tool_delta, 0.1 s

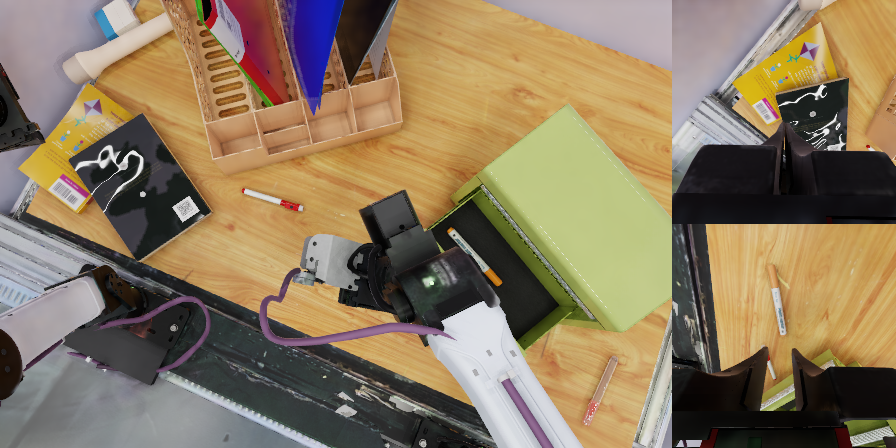R 73 650 17, -30 95 4, 18 2 98, 32. L -437 597 231, -16 91 39, 93 0 37, 0. Camera 749, 0 99 16, 100 0 0

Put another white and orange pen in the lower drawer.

R503504510498501501501 L500500500500500500500
